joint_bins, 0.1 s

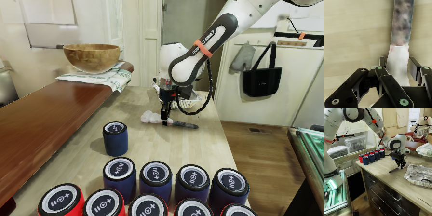R joints -6 42 4 -102 -5 144 -12, 656 -22 15, 0 0 -100, -22 98 0, 37. Camera 372 624 440, 38 -80 -45, -89 -45 4

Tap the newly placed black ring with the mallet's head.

128 128 128 128 128 128 128 1
